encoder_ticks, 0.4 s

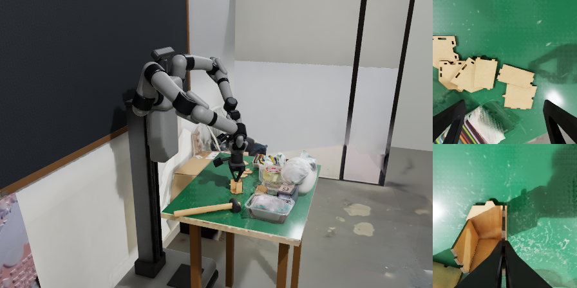R joints -67 25 -86 -77 -65 -54 -34, 399 -80 56, 0 -2 -100, -44 90 -2, 2. L joints -70 63 -94 -119 -21 12 -56, 319 175 98, 1 1 -100, -76 65 0, 76. Camera 873 -1652 832, -32 88 -34, 94 34 0
1281,2328,1073,1175,1303,1430,1661,2,1256,2768,977,695,1808,2188,1410,76

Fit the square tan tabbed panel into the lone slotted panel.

1285,2311,1087,1153,1052,1360,1850,0,1256,2768,977,695,1808,2188,1410,77
